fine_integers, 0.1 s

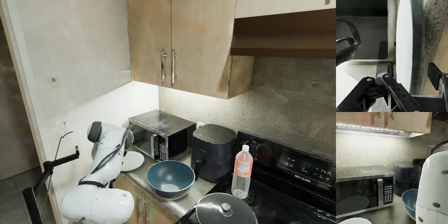R 386 485 14, 97 25 -1, 0 -1 -100, 53. Camera -232 -530 858, 71 61 -33, 65 -76 0
38556,48501,1364,-13321,10165,-10261,5330

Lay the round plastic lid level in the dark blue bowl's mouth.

38567,48942,1078,-13227,10134,-10145,5248
